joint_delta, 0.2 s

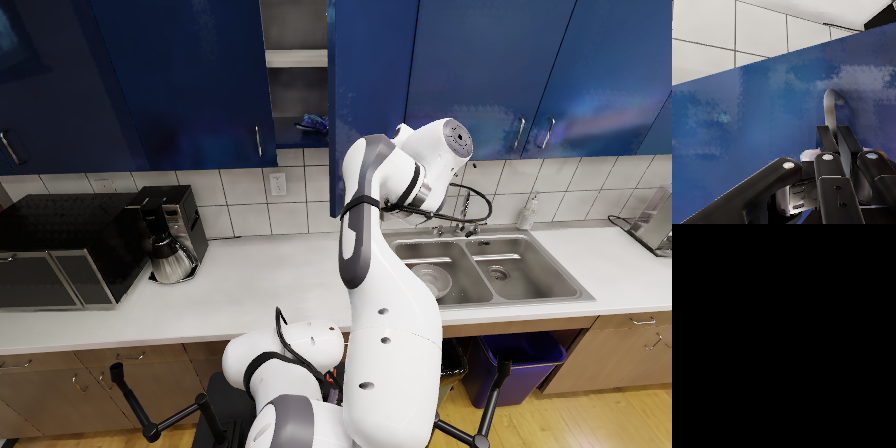R joints 8 -70 -37 -134 2 112 -47, 306 -187 845, 72 36 -60, -44 90 1, 7. Camera -404 -76 1219, 82 -7 -57, -8 -100 0

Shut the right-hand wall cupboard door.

R489509558445513603561493
